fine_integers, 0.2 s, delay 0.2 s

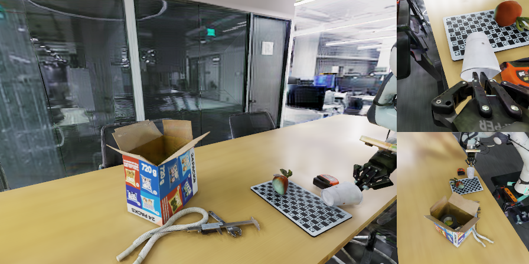R 413 -349 61, 14 69 -71, 98 -22 -2, 12. Camera 55 429 489, 88 -37 -29, -40 -92 -2
41275,-34918,6120,-19815,-15715,-7901,1155

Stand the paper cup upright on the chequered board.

42763,-32198,6158,-19560,-16017,-8088,1178
